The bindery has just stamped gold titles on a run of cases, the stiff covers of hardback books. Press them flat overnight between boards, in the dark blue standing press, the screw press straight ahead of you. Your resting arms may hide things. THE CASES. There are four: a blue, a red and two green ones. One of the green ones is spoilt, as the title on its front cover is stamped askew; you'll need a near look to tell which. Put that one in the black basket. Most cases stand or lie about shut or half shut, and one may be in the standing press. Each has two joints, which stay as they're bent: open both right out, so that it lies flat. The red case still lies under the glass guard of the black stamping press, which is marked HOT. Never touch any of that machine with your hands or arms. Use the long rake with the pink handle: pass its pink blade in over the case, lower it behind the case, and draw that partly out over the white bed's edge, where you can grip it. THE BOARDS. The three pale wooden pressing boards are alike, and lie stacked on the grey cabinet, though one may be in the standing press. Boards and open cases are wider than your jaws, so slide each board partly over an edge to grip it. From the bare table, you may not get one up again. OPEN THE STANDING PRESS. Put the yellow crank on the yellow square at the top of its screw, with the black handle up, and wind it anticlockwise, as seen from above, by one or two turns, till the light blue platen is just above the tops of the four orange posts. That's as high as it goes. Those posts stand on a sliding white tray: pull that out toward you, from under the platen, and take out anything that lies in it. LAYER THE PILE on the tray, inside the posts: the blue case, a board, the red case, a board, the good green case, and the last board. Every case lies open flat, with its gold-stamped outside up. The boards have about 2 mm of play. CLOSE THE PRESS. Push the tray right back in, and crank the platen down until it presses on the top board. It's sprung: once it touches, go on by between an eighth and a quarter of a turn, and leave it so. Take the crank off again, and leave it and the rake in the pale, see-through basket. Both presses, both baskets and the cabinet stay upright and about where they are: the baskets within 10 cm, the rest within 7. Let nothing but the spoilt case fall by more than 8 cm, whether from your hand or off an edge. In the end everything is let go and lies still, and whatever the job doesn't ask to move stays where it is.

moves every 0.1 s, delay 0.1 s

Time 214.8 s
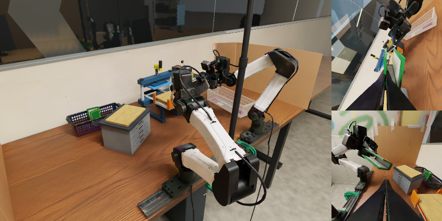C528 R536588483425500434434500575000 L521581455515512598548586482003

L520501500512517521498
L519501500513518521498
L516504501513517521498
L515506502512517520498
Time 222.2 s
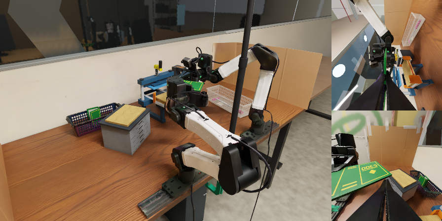C528 R513584485423499436436498577000 L529584458545500589501600500003

R533534516494499488500 L496499502501497501498
R528543523495503483514 L495481500509495507498
R525546531496507479510 L494477501511494509498
R524536536502509485506 L493479501510494508498
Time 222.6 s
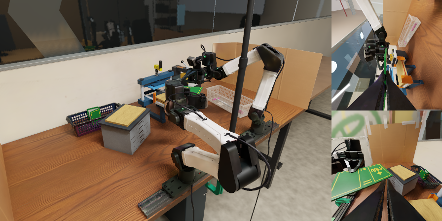C528 R522587491422505437438512578008 L527588460544503590507600493003

R521517538512509493508 L489479513509489507498
R521513538515508493509 L484479526508484506498
R519514537517507494505 L480481532506481504498
R517517540518506495511 L475480536505476503498
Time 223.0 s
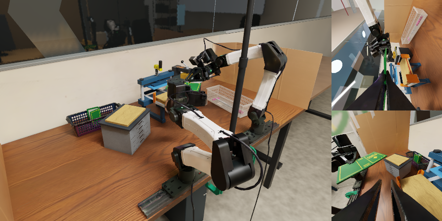C528 R528588502419521446449520584019 L526587465539501592505600497003

R516525544516507491511 L474475537507473504498
R515529542513507490505 L475471533508474504498
R516528543512507488510 L473473533507473503498
R518528544509507486510 L473473535507473503498
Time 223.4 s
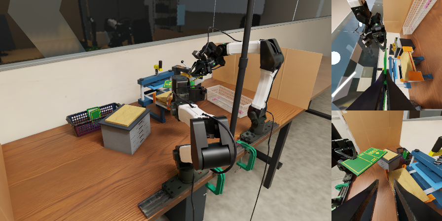C528 R533586514416534457457507590033 L523588477521503598505600496003

R517529542507507487505 L476473532507476503498
R517528542506507487511 L478476532507476502498
R518526542505507487511 L480477533507475502498
R517525539503507488505 L483476531507477502498
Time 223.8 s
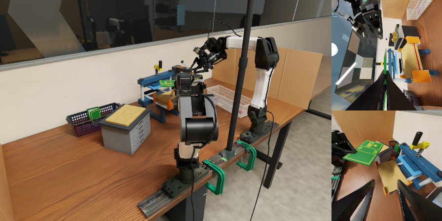C528 R536585527417546470465498594048 L520590489501505600505600495003

R513528525500504490500 L483479532506475501498
R510531512495502491500 L485481534507474501498
R509531505492501492500 L487480527507478501498
R508530503491501493500 L488486526505476501498
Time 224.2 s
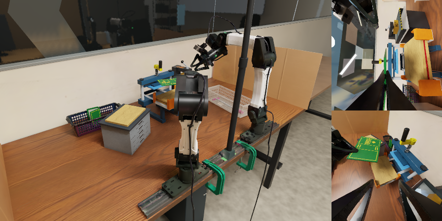C528 R538584535417552478469491595050 L519593501482506598505600495003

R508529502491501494500 L492486529506475500498
R508529502491501494500 L494484525506479500498
R507526500492501495500 L495490522506478500498
R505521498493500496500 L499490524507476500498
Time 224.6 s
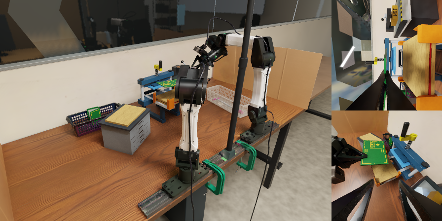C528 R539587536419554477470495595050 L520598511463507593505600494003

R503512497495500498500 L501490521506480500498
R501506499 L500497516505484500498
R501502498 L498495513506488500498
L501497515506491500498
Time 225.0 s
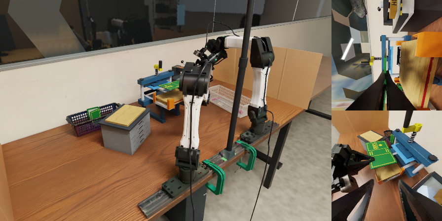C528 R540592535420555475470500595050 L522603518449506586504600496003

L503496513505493500498
R500497500 L500494510505495500498
R500497499 L498491507505496500498
R499498499 L497490506504497500498
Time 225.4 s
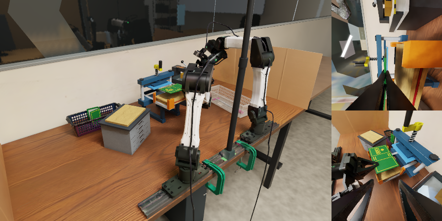C528 R540592535420555474470501595050 L522609521444506583504600496003

R499498499 L497490506504498500498
L498489506504498500498
L498490506504498500498
L498491507504498501498
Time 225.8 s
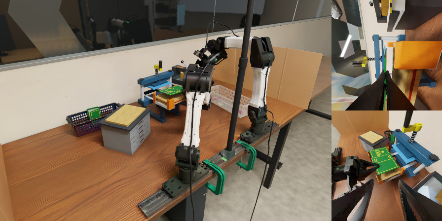C528 R540592535420554474470501595050 L522611521444507582504600495003

L498490507504498501498
L498488506504499501498
L498484505504499501498
L498483505504499501498
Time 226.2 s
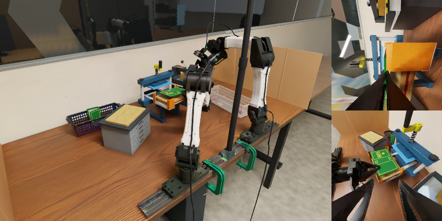C528 R540592535420554474470501595050 L522614522444507582504600494003

L498483505504499501498
L498483505504499501498
L498483505504499501498
L498485504503499501498
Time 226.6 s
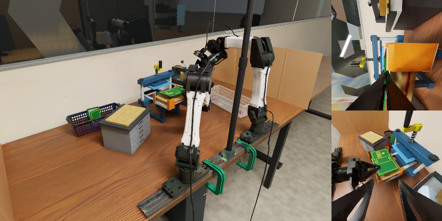C528 R540592535420554474470501595050 L522613522444506582504600496003

L498488503
L497493501
L497495500
L498496499
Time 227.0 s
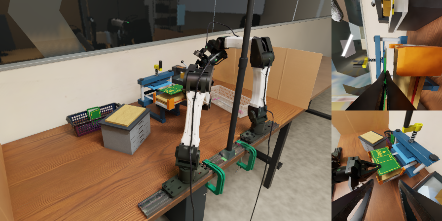C528 R540592535420554474470501595050 L522611523443504582504600497003

L499496499
L500496500
L500496500
L500497500
L500498499
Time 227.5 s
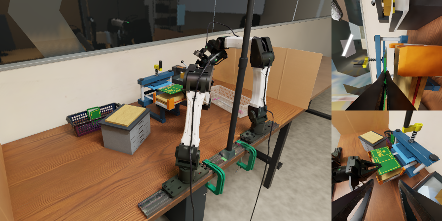C528 R540592535420554474470501595050 L522610523443504582503600497003

L500498499
L500498499
L500498499
L500498499
L500498499
L500498499
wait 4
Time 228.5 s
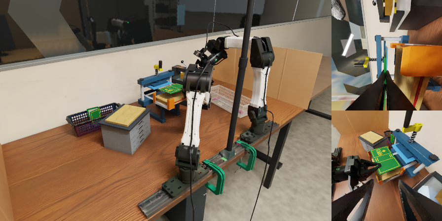C528 R540592535420554474470501595050 L522609523443504582503600498003

hold
L500506500498500500498
L499511500497499499498
L498513500496499499498
L498514501497499498498
L499514502497500498498
L498514503497500498498
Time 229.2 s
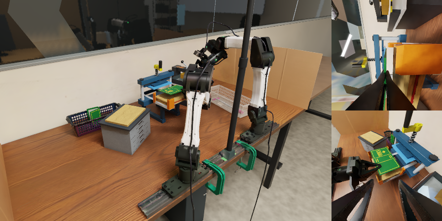C528 R540592535420554474470501595050 L522611523443506582503600495003

L497515504498500497498
L497515504499499495498
L499515504499500496498
L500513505500500497498
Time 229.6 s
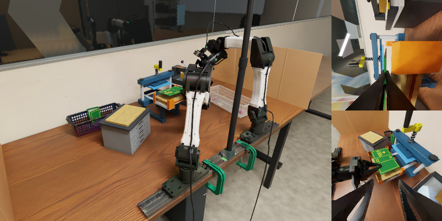C528 R540592535420554474470501595050 L521613522442508581506600494003

L501511505
L501511505
L501512505
L501512505
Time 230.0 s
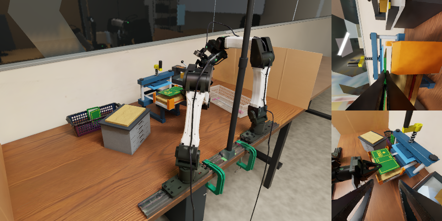C528 R540592535420554474470501595050 L520613523442508581507600495003

L500511504
L500508502
L500504501
L501501501
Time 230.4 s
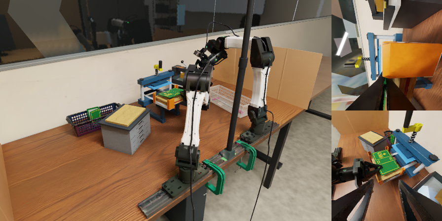C528 R540592535420554474470501595050 L520615523441510580508600494003

hold
hold
hold
L499500499499499500514
L497500497499498500511
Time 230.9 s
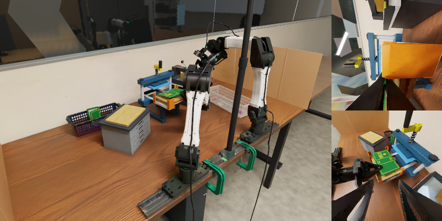C528 R540592535420554474470501595050 L520616523441509580508600494005

L505501488498498501507
L514505478497498501500
L521505471496500501500
L525504466496501501500
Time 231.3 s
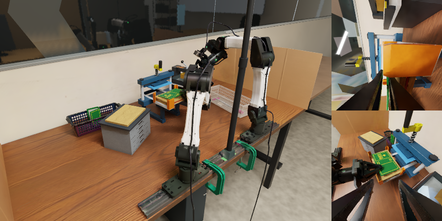C528 R540592535420554474470501595050 L522616522440510580508599493014

L517494468497502500500
L507484470497503500500
L488479472497501495500
L474477474498499490500
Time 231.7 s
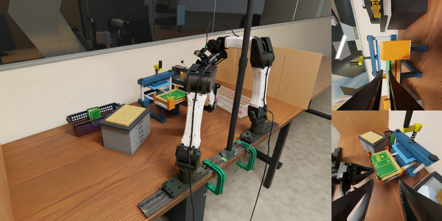C528 R540592535420554474470501595050 L527615514443515581506599486013

L473481478500499487500
L467485480501498483500
L466490480500498481500
L468490482501498480500
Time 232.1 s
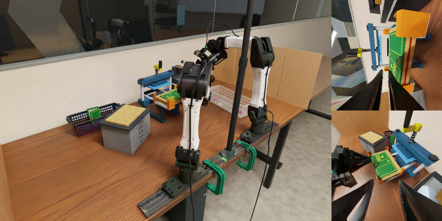C528 R540592535420554474470501595050 L517609508442526578517597481013

L469486484503498479500
L469484486504499478500
L472481489505499479500
L473480490505499479500
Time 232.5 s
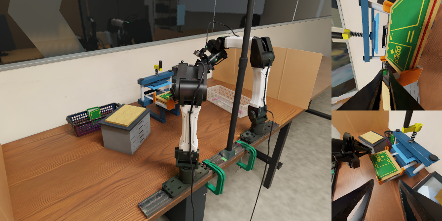C528 R540592535420554474470501595050 L503609502443540572536591478013

L473482489504500478500
L474484489504500480500
L474483490504500480495
L474484490503501480495
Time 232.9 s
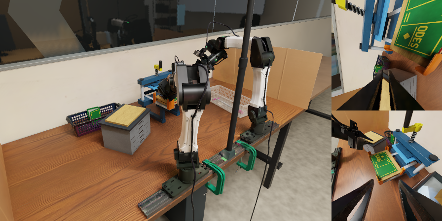C528 R540592535420554474470501595050 L490606497448552568555581480012

L476485490503501481500
L477487490503501481500
L476489490503502480500
L477492492502502482500
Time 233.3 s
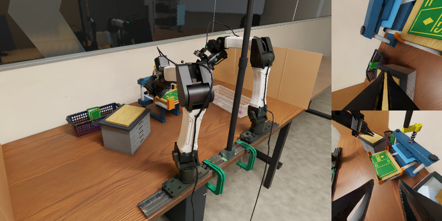C528 R540592535420554474470501595050 L477603492455562564571568484007

L477497493501502481500
L476501492500502480500
L477500493500502482500
L476499493501502482500
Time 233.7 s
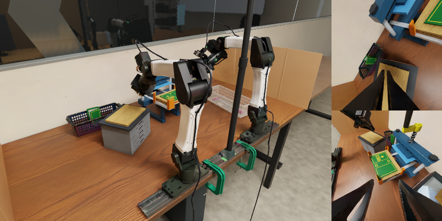C528 R540592535420554474470501595050 L465602488465571561584553487007

L475499493500502482500
L475499493500502483500
L474500493501502484500
L473501493501502484500
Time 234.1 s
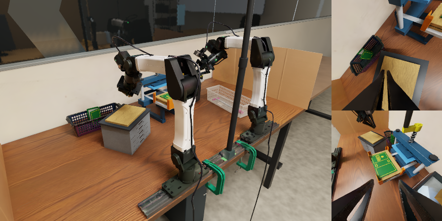C528 R540592535420554474470501595050 L453603484477579557594534491007

L474501493501502485500
L473504494501503485493
L472507495501503484493
L474507497502503487500
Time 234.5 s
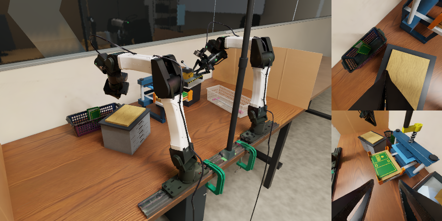C528 R540592535420554474470501595050 L441604479490583554599516495000

L481514501503504488500
L488518505503504488500
L490521508503504490500
L491522508503504493500
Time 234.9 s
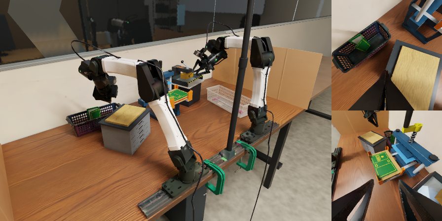C528 R540592535420554474470501595050 L432610479501584554600502496000

L496514505503504496500
L503511503503504498500
L507509503503504500500
L511511501502504499500
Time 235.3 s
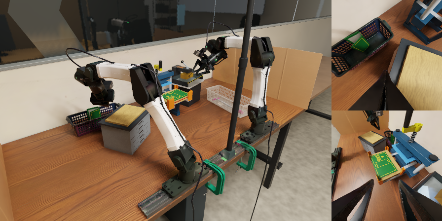C528 R540592535420554474470501595050 L429616480504583555600498496000

L516510497500504497500
L516504497501503498500
L516501498501503499500
L517498497501503499500
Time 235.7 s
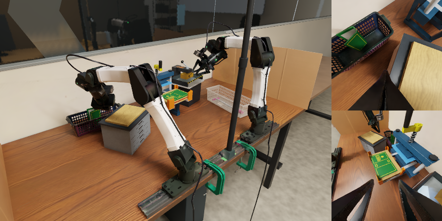C528 R540592535420554474470501595050 L430622480506584554600495496000

L516494498502503500500
L518495497501503499500
L518496497501503498500
L517497498500503498500
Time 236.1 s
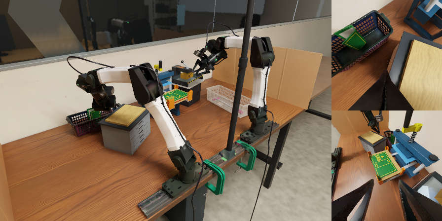C528 R540592535420554474470501595050 L430622479505584555600496496000

L517497498500503498500
L517497498500503498500
L517497497500503498500
L516497497500503498500
L514498498500503497500
